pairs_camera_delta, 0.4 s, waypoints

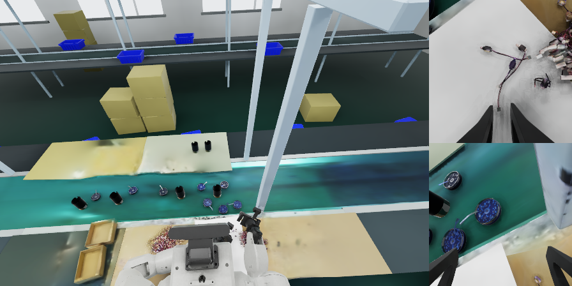R 211 472 1191, -2 -12 99, 88 46 7, 89. L 83 602 1186, 35 24 91, 82 39 -42, 18. Camera 1291, -4 -70 -71

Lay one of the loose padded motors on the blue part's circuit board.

L: position x=+0 y=+6 z=+8 rotation rx=-0.2 ry=-0.3 rz=+0.3 grip=+1
